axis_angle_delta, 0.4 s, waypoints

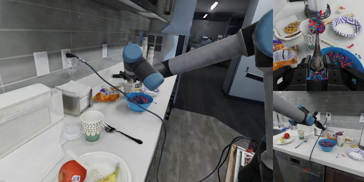R 675 -1 192, 43 -64 -63, -83 -55 0, 22. Camera 204 652 460, 51 -77 -38, -81 -58 10

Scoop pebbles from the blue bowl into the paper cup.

position: 1.0 -0.7 0.5; rotation: 0.75 0.66 -0.03 1.9; gripper: 0.0
